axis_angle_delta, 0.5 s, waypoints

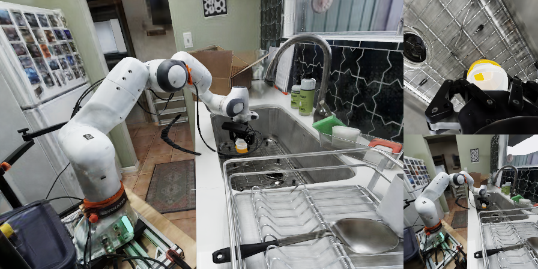R 708 -63 79, 0 -1 -100, -5 100 -1, 76. Camera -129 -634 676, 62 65 -44, 67 -73 -13

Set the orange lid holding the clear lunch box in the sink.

position: -0.1 0.1 -2.2; rotation: 0.42 -0.03 0.90 0.3; gripper: 4.0
